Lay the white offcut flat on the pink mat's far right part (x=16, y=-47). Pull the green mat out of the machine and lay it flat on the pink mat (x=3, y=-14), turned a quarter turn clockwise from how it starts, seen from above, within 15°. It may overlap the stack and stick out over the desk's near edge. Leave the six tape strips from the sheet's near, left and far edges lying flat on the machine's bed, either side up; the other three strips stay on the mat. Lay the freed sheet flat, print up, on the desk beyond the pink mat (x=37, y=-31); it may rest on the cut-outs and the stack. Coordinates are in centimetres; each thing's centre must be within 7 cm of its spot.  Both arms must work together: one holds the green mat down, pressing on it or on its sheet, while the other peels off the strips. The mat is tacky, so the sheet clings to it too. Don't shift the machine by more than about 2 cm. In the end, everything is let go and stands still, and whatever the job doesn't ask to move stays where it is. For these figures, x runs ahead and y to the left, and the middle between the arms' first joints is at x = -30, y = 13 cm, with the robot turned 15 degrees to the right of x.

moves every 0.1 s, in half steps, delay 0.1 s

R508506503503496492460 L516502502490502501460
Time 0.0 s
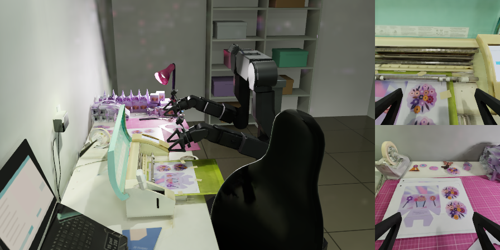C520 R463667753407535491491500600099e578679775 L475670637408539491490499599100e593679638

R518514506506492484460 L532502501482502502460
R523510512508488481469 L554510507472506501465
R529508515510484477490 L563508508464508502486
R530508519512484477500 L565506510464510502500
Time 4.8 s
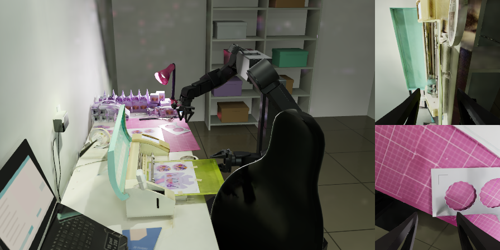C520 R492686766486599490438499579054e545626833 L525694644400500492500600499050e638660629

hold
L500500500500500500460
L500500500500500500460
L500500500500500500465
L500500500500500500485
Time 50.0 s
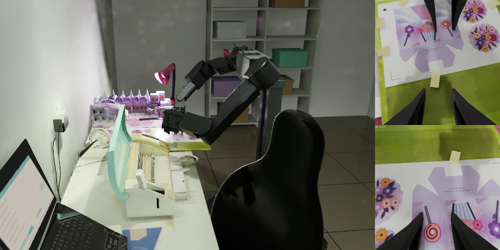C520 R484701749497568427400494499038e520612824 L477688721506582557599504484036e517644630

R510522517506502497500 L495514512498510498500
R508522517506502497500 L494518501
R510522517506500497500 L498522498
R510522517506502497500 L502524498
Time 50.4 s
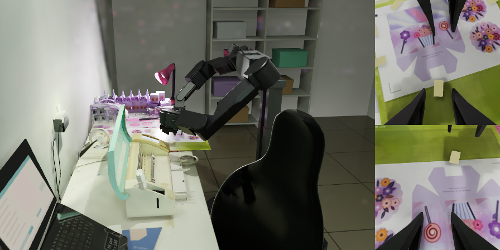C520 R484701749497568427400494499038e520612824 L476691722508583556598504480036e514642635

R510522517506502497500 L506522503500502498500
R510522517506500497500 L508522503
R510522517506502497500 L508522503
R510522517506502497500 L508522503
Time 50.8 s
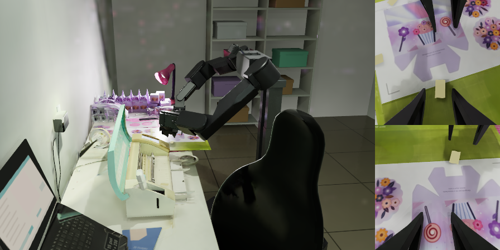C520 R484701749497568427400494499038e520612824 L475694723508583556598505479036e513642636

R510522517506500497500 L510520501
R510522517506500497500 L510516499
R510522517506502497500 L510512499
R508522517506502497500 L510510499
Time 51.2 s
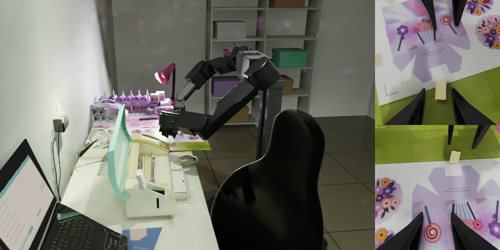C520 R484701749497568427400494499038e520612824 L475695723508583556598504479036e513642637

R510522517506502497500 L510510501
R510522517506502497500 L510508501
R510522517506502497500 L506506501
R510522517506502497500 L504502500
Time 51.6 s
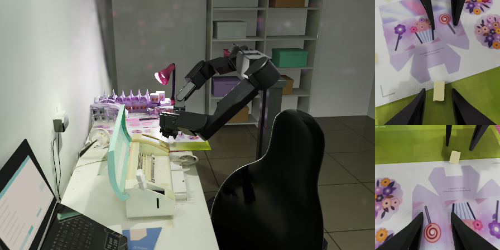C520 R484701749497568427400494499038e520612824 L476696723509583556598504479036e514642637

R510522517506502497500
R510522517506502497500
R510522517506502497500
R510522517506500497500
R510522517506502497500
R510522517506502497500
R510522517506500497500 L498510500500506500500
R510522517506502497500 L496520500500508500500
R510522517506502497500 L492520497496506500500
R510522517506502497500 L488508499
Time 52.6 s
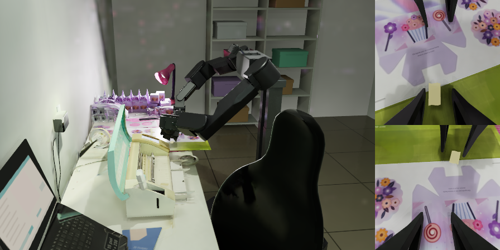C520 R484701749497568427400494499038e520612824 L478700723513582555597502475036e513643638

R510522517506502497500 L486504501
R510522517506502497500 L490504501
R510522517506502497500 L492508501
R510522517506500497500 L492510501
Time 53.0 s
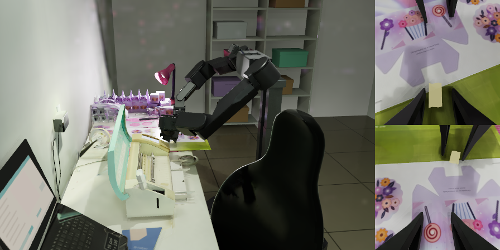C520 R484701749497568427400494499038e520612824 L477701723513582556597503474036e513642639

R510522517506500497500 L494512501
R510522517506502497500 L494510499
R510522517506502497500 L494510499
R510522517506502497500 L494510499
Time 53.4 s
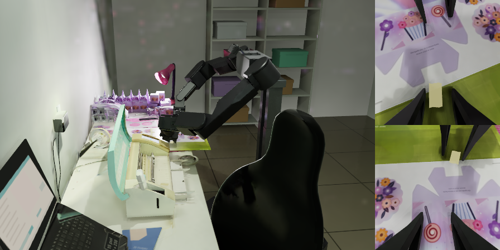C520 R484701749497568427400494499038e520612824 L477701723513582556596503473035e512642639

R510522517506502497500 L494510499
R510522517506502497500 L494510499
R510522517506500497500 L494510499
R511522515506500497500 L494510499
R510522517506502497500 L494510499
R510522517506502497500 L494510499
R511522515506502497500 L494510499
R512522517507500495500 L494510499
R511522515504500496500 L496510500
R508522517506502497500 L496510500
R510524517506502497500 L496510500496498500495
R511522515507502495500 L496510500496498500495
R511522515507502495500 L496510498496500500492
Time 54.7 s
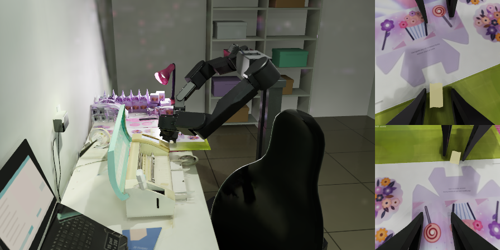C520 R484701749497568427400494499038e520612824 L476701723513582556596503474030e512642640

R511522515506502497500 L500510498498500500492
R511522515506502497500 L500510498496500500492
R511522515504500496500 L504510496496500500492
R511522515504500496500 L502510496498500500492
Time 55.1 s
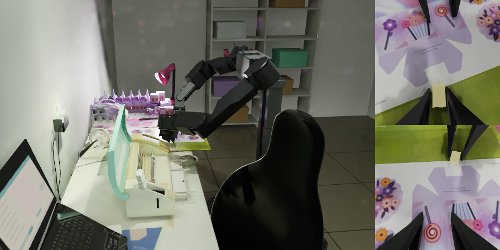C520 R484701749497568427400494499038e520612824 L476701723512582555596503473019e512641640

R511524515506502497500 L502508498498500500492
R510522517506502497500 L502510496498500500493
R511522515507502495500 L502510496498500498495
R511522515507502495500 L502510496498500498495
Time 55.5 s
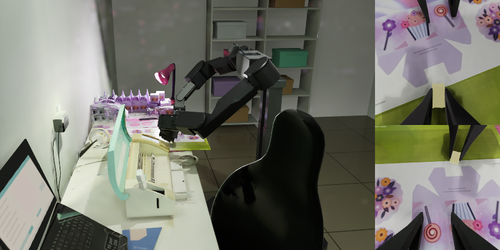C520 R484701749497568427400494499038e520612824 L476701723512582556596504473016e512641640

R511522515506502497500 L502510496498500500506
R511522515506502497500 L502508496
R511522515506500497500 L502500498
R511522515506500497500 L502490498
